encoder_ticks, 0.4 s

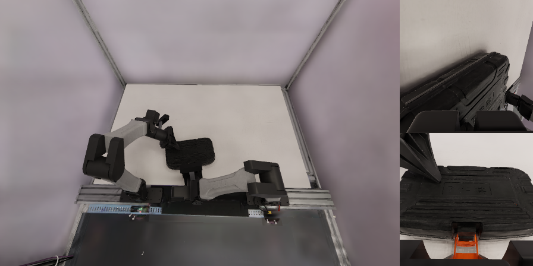R joints 92 111 67 -35 57 76, 103 58 27, 83 14 -54, 18 -98 2, 34. L joints -10 90 50 -38 47 -17, 216 135 76, 1 -75 -67, 4 -67 74, 0. Camera -123 14 843, 49 1 -87, 2 -100 0
3100,3311,2807,1653,2693,2910,34,1939,3076,2616,1611,2586,1856,0

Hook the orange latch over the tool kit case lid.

3081,3286,2858,1538,2559,2903,30,1935,3096,2585,1636,2536,1873,3
